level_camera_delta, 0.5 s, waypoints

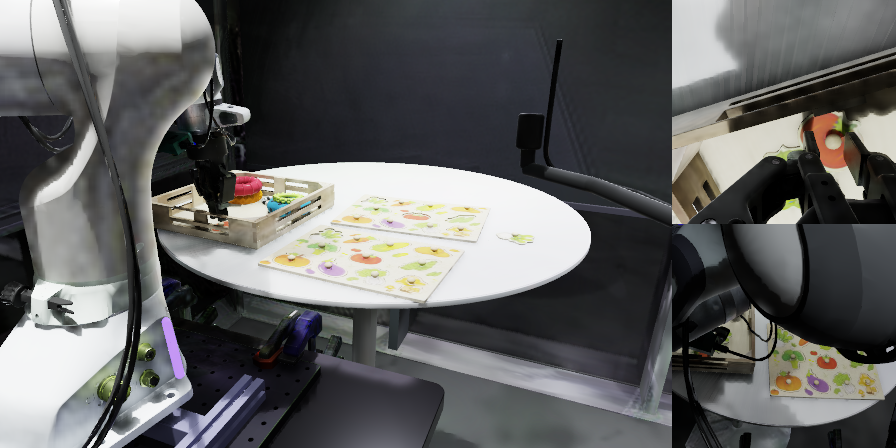R -232 333 1009, 9 100 0, -68 6 73, 26. Camera 371, 0 33 94, 100 0 0

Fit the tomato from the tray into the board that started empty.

R501516507503507501499
